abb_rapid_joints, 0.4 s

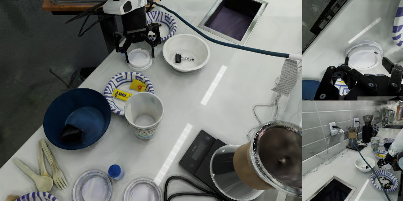R joints 36 15 -16 -143 -9 182 18, 529 208 13, 39 10 -92, -24 97 1, 85. Camera 959 240 540, -46 1 -89, 1 100 0
MoveAbsJ [36.2,15.3,-15.6,-143.1,-9.1,182.1,17.8], vmax, fine, tool0;
g_MoveTo 85.4;

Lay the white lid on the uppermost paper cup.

MoveAbsJ [35.9,15.4,-15.6,-143.1,-8.2,182.4,15.5], vmax, fine, tool0;
g_MoveTo 60.1;
